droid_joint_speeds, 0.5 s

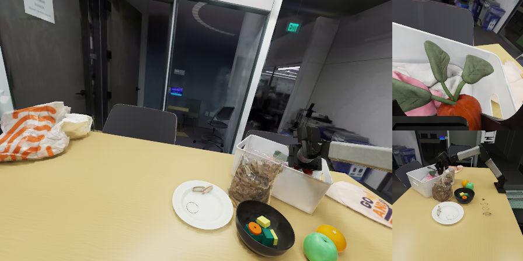R joints 2 133 115 -19 36 6, 599 -80 131, 66 -57 -48, -51 -82 26, 64. Camera 16 508 451, 94 -12 -33, -7 -98 17

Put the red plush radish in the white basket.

[0.00, 0.06, 0.01, -0.01, -0.01, 0.04, 0.68]
